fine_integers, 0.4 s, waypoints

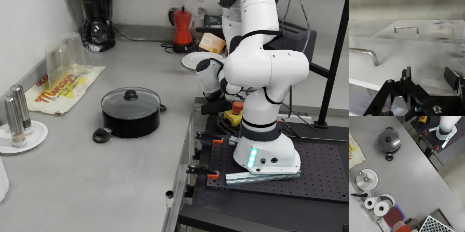R 114 -477 -77, -33 -24 -91, 94 -9 -32, 58. Camera 91 1143 947, 14 -84 -53, -99 -16 0
11392,-47703,-7672,-21889,-20850,6438,5815

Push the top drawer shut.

10869,-52002,-11004,-22859,-20626,9427,5850
